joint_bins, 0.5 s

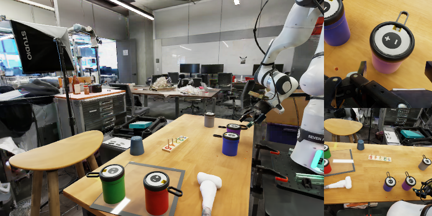R joints -34 -3 -25 -165 76 134 22, 270 -193 110, 63 33 -70, 49 -87 2, 82. Camera 251 832 426, 46 -86 -23, -88 -48 -1

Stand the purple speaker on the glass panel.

135 156 137 138 161 123 108 255
